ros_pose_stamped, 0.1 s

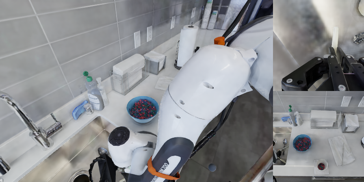R 382 443 -118, -2 0 -100, 98 -18 -2, 10. Camera 156 507 584, 67 -39 -63, -53 -85 -4
pose: {position: {x: 0.3816, y: 0.4427, z: -0.1181}, orientation: {x: -0.767, y: -0.642, z: 0.005, w: 0.006}}
gripper: {position: 0.0100}

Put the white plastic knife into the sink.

pose: {position: {x: 0.3899, y: 0.4477, z: -0.1384}, orientation: {x: -0.761, y: -0.649, z: -0.002, w: -0.002}}
gripper: {position: 0.0000}
